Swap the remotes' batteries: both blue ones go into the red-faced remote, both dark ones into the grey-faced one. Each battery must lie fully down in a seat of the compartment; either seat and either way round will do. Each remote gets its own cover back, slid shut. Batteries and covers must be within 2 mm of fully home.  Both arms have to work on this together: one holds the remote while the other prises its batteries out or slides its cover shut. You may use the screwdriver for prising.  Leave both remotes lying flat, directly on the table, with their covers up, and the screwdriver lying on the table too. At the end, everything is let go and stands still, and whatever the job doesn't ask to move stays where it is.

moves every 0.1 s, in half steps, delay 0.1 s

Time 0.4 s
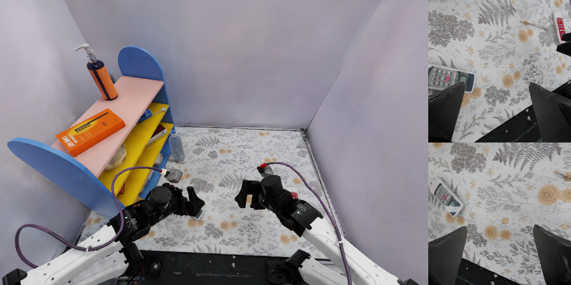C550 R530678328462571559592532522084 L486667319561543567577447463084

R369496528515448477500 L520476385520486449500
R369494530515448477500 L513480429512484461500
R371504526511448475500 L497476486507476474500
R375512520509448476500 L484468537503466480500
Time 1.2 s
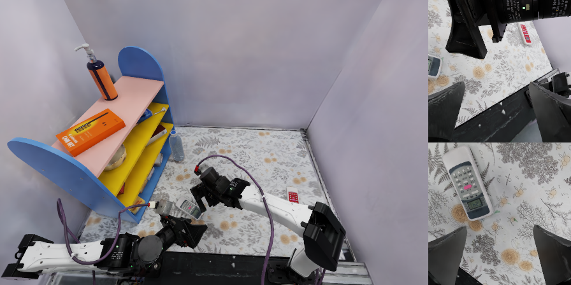C550 R492688332459583538576509565084 L489665304565523572566436461084

R418518496499458476500 L500492506
R424518494497458476500
R426520492497458478500
R444522493497468482500 L500504498
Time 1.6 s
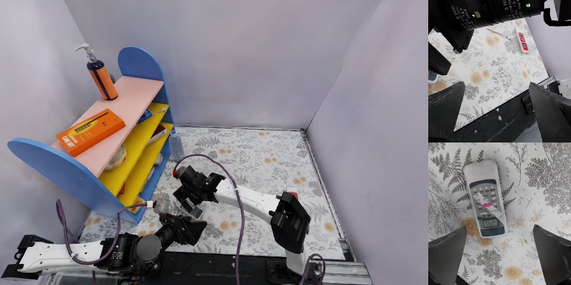C550 R478693333461588529563502577084 L489663305564520574565434462084

R460526492495478486500 L500504498
R482528491495486488500 L500504498
R492528492496492490500 L500504498
R494516494498492494500 L500504498
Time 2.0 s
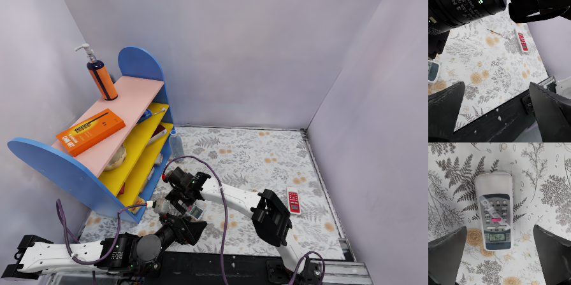C550 R474699333466591524558500582084 L489663305564520574565434462084

R492502494498494496500 L500504498
R490492496500494500500 L500504498
R490488496 L500504498
R490490496502494502500 L500504498
